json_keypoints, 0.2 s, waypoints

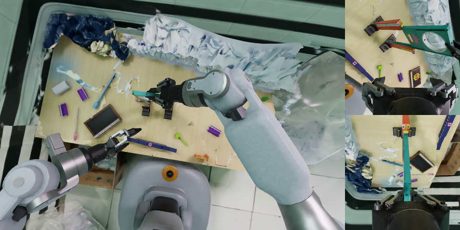R 565 120 397, 0 72 -70, -100 0 0, 14. L 417 145 374, 38 -53 -76, 60 -48 64, 102. Camera 473 15 987, 6 2 -100, 15 -99 -1
{"right": {"points": [565.5, 33.7, 480.7, 582.2, 119.9, 397.2, 548.2, 119.8, 397.2]}, "left": {"points": [371.1, 209.1, 465.2, 453.3, 116.1, 413.4, 379.9, 173.9, 335.6]}}

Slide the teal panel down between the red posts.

{"right": {"points": [565.7, 34.1, 459.9, 575.1, 120.4, 376.4, 555.1, 120.3, 376.4]}, "left": {"points": [371.4, 209.3, 464.8, 453.8, 116.1, 413.3, 380.3, 174.0, 335.2]}}
